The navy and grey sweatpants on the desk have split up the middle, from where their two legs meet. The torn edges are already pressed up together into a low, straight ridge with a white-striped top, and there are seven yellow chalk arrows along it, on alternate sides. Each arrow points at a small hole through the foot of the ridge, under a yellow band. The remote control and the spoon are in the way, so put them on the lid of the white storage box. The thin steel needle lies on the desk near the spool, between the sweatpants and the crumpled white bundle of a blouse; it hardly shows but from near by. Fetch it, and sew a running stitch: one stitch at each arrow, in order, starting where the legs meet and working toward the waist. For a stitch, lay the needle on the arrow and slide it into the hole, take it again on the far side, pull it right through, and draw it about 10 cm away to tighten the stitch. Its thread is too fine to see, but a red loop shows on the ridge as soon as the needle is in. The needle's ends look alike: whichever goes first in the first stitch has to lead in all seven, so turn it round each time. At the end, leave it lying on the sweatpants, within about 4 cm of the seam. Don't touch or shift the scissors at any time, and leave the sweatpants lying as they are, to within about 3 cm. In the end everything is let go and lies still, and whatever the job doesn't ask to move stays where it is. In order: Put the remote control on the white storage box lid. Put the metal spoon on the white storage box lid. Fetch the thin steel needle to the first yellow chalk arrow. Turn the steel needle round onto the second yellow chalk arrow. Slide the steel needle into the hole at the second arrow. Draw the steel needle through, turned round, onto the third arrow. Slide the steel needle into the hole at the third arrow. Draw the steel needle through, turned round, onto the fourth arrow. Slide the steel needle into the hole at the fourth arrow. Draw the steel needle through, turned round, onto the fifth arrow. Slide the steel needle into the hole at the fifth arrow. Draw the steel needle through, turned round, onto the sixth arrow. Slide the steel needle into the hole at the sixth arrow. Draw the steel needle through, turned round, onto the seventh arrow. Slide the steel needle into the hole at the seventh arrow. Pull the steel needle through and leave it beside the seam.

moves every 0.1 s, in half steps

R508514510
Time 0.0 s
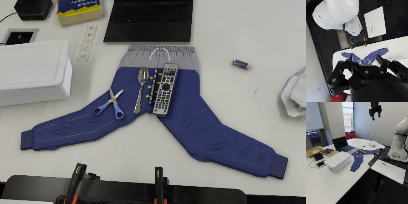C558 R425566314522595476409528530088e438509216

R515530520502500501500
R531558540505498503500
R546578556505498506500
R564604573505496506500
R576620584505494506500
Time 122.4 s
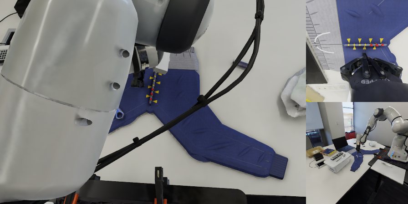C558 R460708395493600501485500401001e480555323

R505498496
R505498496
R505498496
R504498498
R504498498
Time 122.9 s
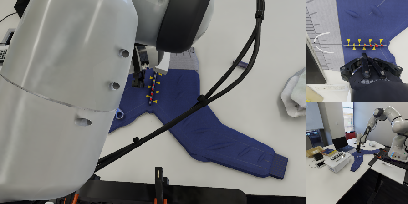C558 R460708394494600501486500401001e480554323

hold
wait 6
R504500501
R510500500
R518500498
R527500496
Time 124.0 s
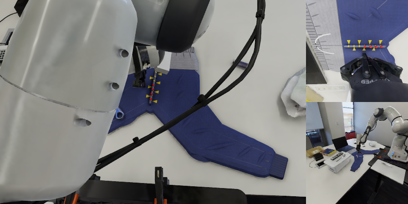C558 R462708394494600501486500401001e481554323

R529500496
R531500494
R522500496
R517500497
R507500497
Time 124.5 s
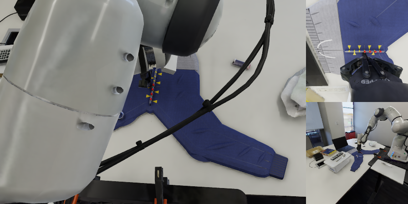C558 R466708393494600501485500401001e483554322

hold
R500500500499498502514
R500500500499498502511
R500500500499500502509
hold
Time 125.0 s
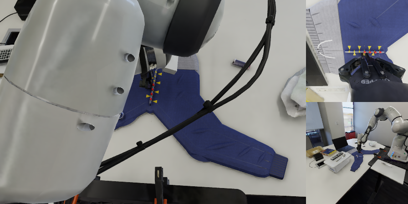C558 R467708393494600501486500401012e483554321

hold
hold
hold
hold
hold
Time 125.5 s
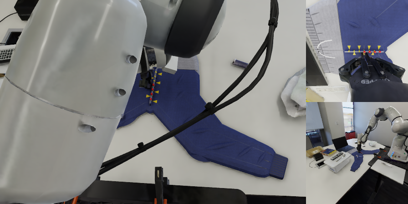C558 R466707393494600500486499401012e484553321

hold
R499488502
R496472502499500497500
R499462502501500496500
R501452498500500493500
R516458491498500492500
R529466486498502489500
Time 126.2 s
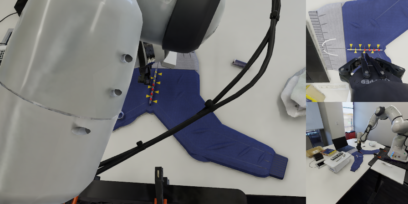C558 R467702394495600501487500401012e483550320

R545478484498502492500
R558488482498502492500
R556500482500502493500
R549508485
R530518489
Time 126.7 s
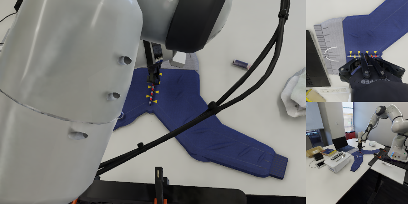C558 R475701392498600499485499401012e484549318

R513524495
R503530499
R498534503
R497532508
R499530512
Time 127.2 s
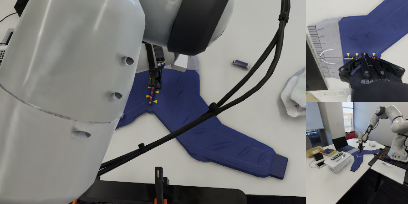C558 R475704390498600498486497401012e485550319

R500526517
R504522519505500496500
R505520521505500496500
R505518521505500496500
R505518521505500496500
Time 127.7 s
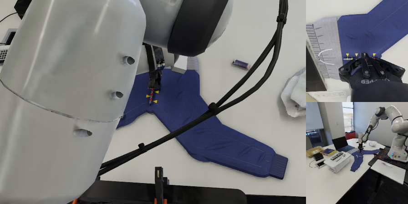C558 R475706389498600497486497401012e485551319

R506518519505500496500
R506518519505500496500
R503516517505500496500
R501512513
R500506507
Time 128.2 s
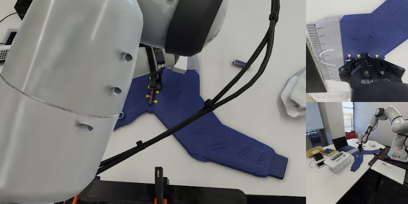C558 R476708392500600499487499401012e484553321

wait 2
R501496498
R501496498
R499496497
R499496497
R499496497
R499496497
R499496497
R499496497
R499500497
R499504497
R499504497
R499504497
R499504497
R499504497
R499504497
R499506497
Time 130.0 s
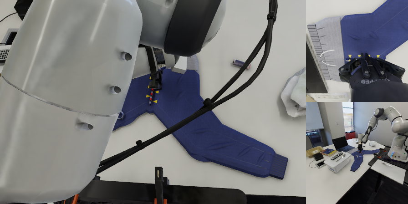C558 R476708392500600500486500401012e483554321

R499504497499500502488
R498504499499500502488
R498502499500500500491
hold
R500496500
R500488500
R504488498
R509488497
R518488495
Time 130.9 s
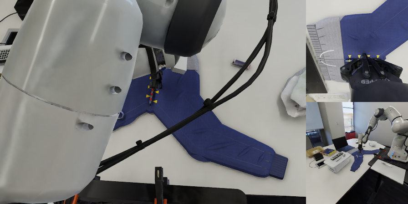C558 R476709392500600500486500401001e484554321

R525486495
R536486493
R543484493
R552478492
R558472493
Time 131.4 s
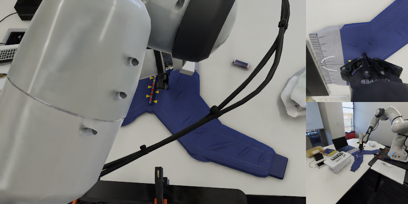C558 R483708391500600500484500401001e487554319

R559464495500502500499
R557460498499508502499
R553458500499550502499
R549460499499590502499
R546462500496620502499
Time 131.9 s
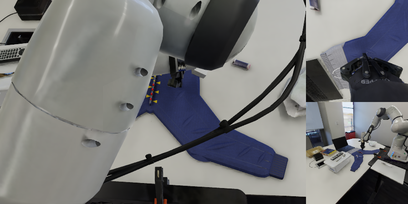C558 R494705390499600501458501409001e490552316

R545464502497634501499
R544466503496642499499
R540466505497644498499
R521470512498646499499
R504472515499646497499
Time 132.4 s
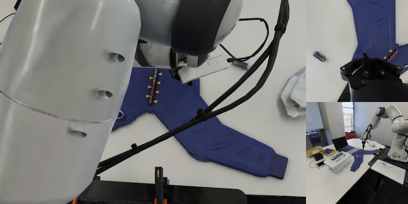C558 R502702390499600500403499478001e485549318

R475478519499646497499
R455482520498646499499
R439484519498646499499
R434484518498646499499
R437484515498646499499
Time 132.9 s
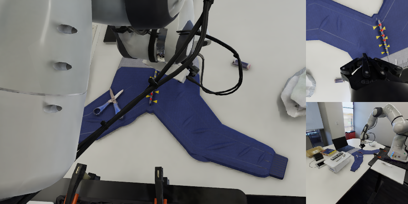C558 R494703393500600500424500565001e472548324

R438486513500646500499
R439488511500648500499
R440492510500648500499
R445506506500614500499
R450522502497578501499
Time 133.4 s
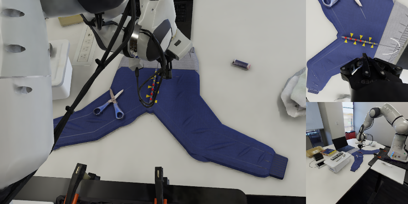C558 R483702397501600501499499600001e457549328

R465528498497544501499
R481528499499524502499
R491522506499512502499
R495514511501508503499
R494508513501506503499
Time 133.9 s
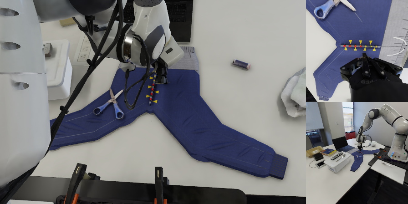C558 R480707395501600499512501599001e454551329

R491506513
R492504512
R492502512
R492502512
R490502510
R492502509
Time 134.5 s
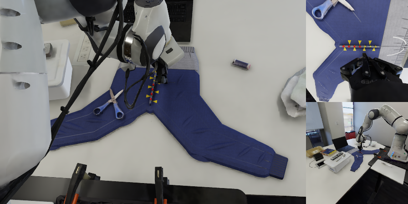C558 R480707396501600500514500599001e453552329

R492502509
R492500504
R494500501
hold
hold
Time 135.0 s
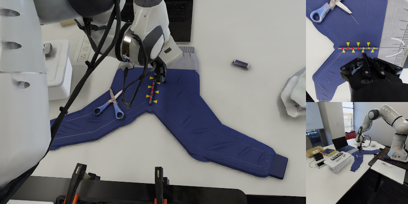C558 R479708397500600500515500599001e453553330

R502498497
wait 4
R498498496
R497498493
R497498493
R497498493
R497498493
R497498493
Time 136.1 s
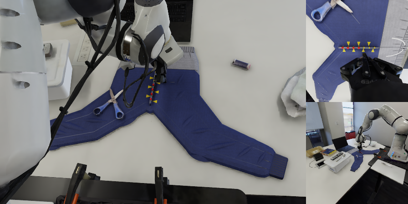C558 R479708397500600500514500599001e453553330

R497498493500500500514
R497498493500500500511
R499498494500500500509
R499498494
R499496497
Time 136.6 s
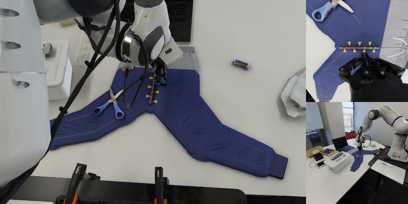C558 R479708396500600499514501599012e453553330

R500496500
R500496500
R499494502
R499496502
R499496502
R507496500
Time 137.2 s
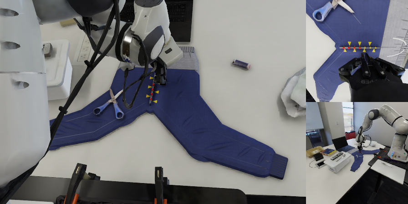C558 R479707396500600499514501599012e453552330

R516498499
R529498496
R543500493
R551502493
R553502493
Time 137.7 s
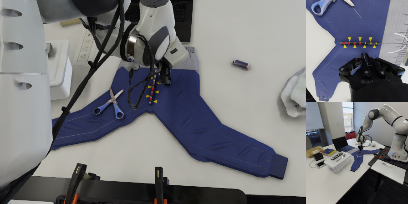C558 R484707395500600499514501599012e455552329

R539504495
R527504499
R512506503
R505508506
R504508505
R504508505
R504508505
R504508505
R504508505
R504508505
R504508505
R503508507
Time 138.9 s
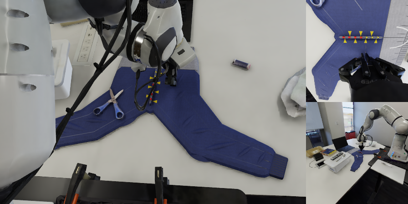C558 R488707394500600499514501599012e457552329

R503508507
R503508507
R501506506
R501504503
hold
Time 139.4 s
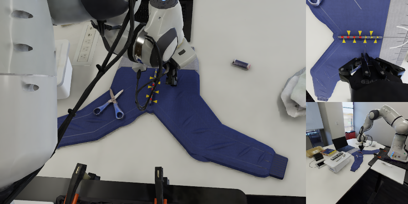C558 R488708395500600500514500599012e458553329

hold
hold
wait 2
R502498501
R501496503
R501500503
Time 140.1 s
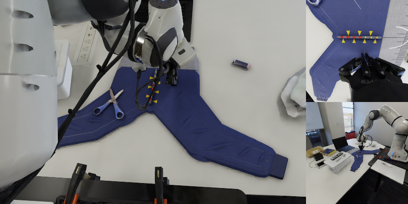C558 R488708395500600500514500599012e458554329

R501504503
R500506500
R501506498
R501506498
hold
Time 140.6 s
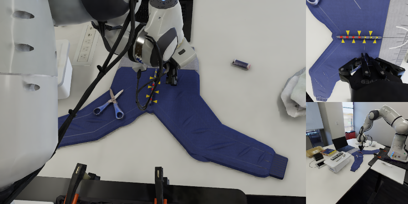C558 R488708395500600500514500599012e458554330

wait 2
R500504500
R500504500
R500504500500500500488
R500504500500500500488
R499504497500500500491
R499502497
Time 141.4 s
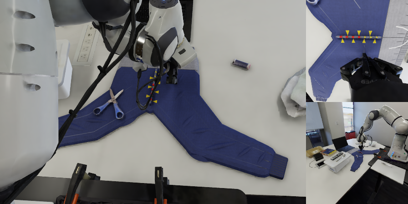C558 R488709396500600500513500599001e458554330

R499496497
R499490497
R498490496499500497500
R499490494499500494500
R499490494498502492499
R499492494498502489499
R500492493498502489499
R500492493498500489499
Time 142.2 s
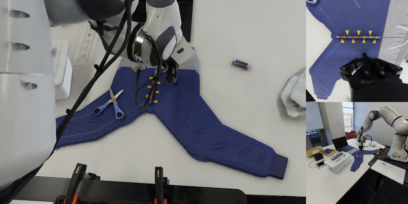C558 R488708396503600499514501599001e456554330

R500494493498500492499
R498494492500502493499
R498494492
R500494490
R498494492
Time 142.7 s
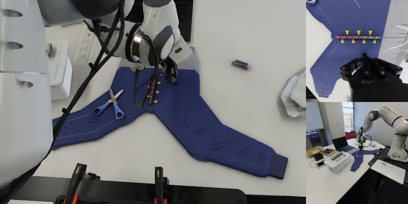C558 R488708396505600499514501599001e454554330

R500494493
R500496493
R500496493
R500496493
R500496493
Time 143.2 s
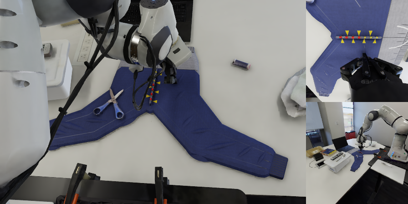C558 R488708395507600499514500599001e453554330

R500496493
R501496496
R498496499
R499496502
R499496504
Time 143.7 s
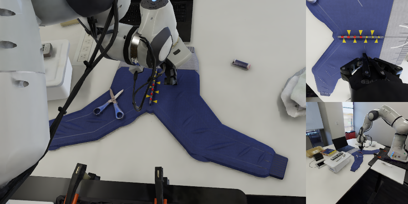C558 R488708394507600499514500599001e453554330

R499496504
R498496506
R499496509
R498498511
R498496511
R498496511
R498496511
R498496511
R499496509
R499498509
R497498508
R498500506
R499502504
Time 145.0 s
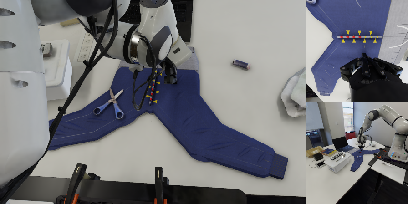C558 R488707395507600499515500599001e453553330

R498502503
hold
hold
hold
hold
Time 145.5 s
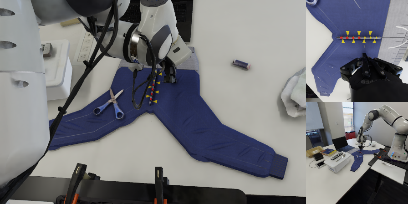C558 R488707395506600499514500599001e453553330

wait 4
R501504498
R499506497
R499506497
R499508497
R501506498
R501506498
R503504499
R503504499
R502504501
hold
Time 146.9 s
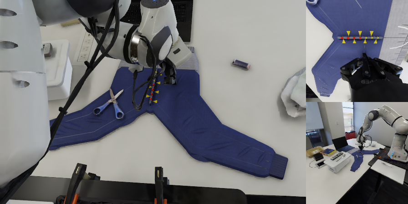C558 R488708395506600498514501599001e453554330

hold
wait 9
R498500499
R496500499
R490500500
R484500501
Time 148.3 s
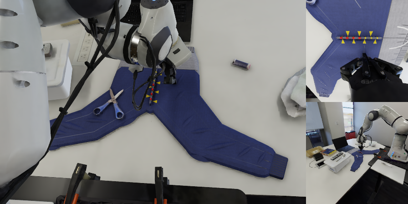C558 R488708395506600499514500599001e453554330

R479500503
R472500502
R466500503
R463500501
R468500500
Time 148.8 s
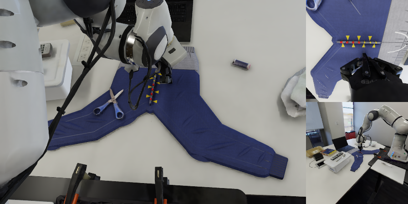C558 R484708396506600500513500599001e451554330

R475498497
R483498496
R492498494
R495498494
R495498494
R495498494
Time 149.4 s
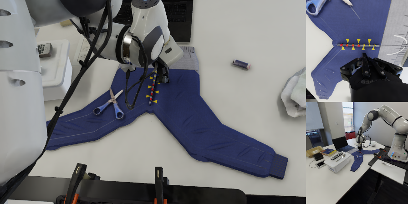C558 R482708397506600500513499599001e450554330

R495498494
R495498494
R495498494
R496498495
R496498495
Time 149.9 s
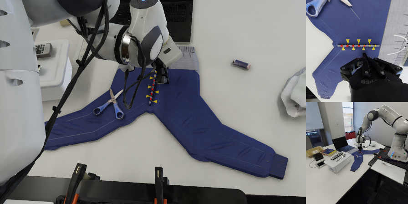C558 R481708396506600499515500599001e449554330

R498498496
R498498496
R501498496
R501498496
R503498495
R503498495
R503498495
R503498495
R502498497
R502498497
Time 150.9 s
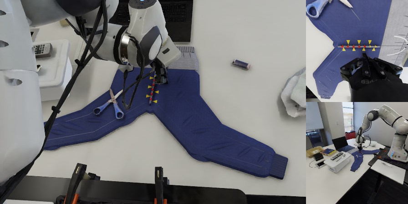C558 R481708396506600499514500599001e449554330

hold
hold
hold
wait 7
R492498504
R488496504
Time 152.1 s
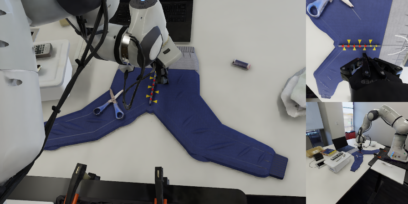C558 R481708396506600499515500599001e449554330

R482496505
R478498504
R475498505
R475500505
R479500503
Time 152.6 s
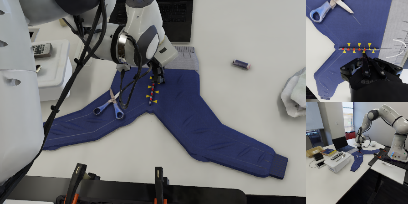C558 R478708397505600499513500599001e448553330

R484500501
R490500500
R496500499
R498500499499502497514
R498500499499502497511
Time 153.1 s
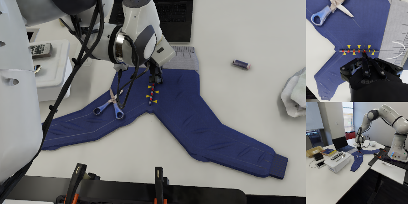C558 R476708397505600499514500599007e447553330

R501500498498502499509
hold
R506500499
R504500501
hold
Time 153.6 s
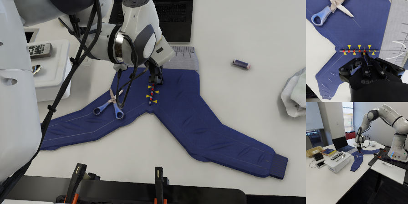C558 R476708397506600498515501599012e446553330

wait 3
R501486503
R503472502501500503500
R502460504502500504500
R499454504503500507500
R484462501502498508500
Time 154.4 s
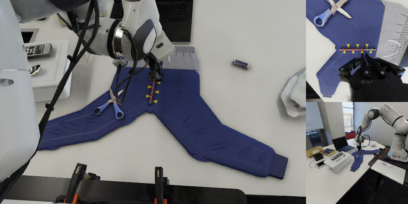C558 R476703398505600499515500599012e446551329

R471472497500498510500
R455484498500498510500
R441494501500498510500
R444504500502498508500
R454512500501500506500
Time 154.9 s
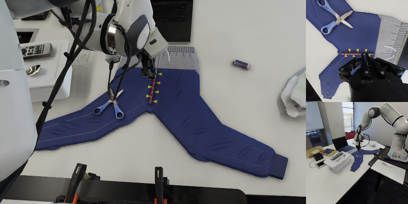C558 R469701399502600499514501599012e446548328

R471520500
R484528499
R494534501
R499538502
R501536506
